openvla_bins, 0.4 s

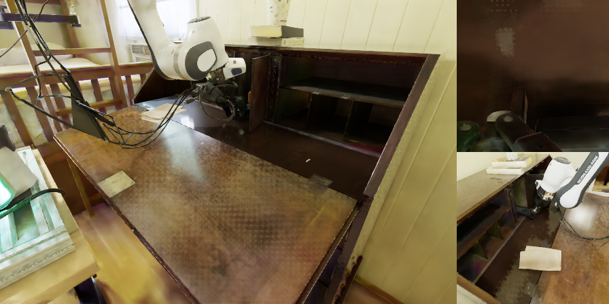R 26 -135 843, 31 66 69, -68 -35 64, 65. Camera 286, 0 -88 -48

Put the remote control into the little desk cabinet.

128 126 129 128 127 128 58
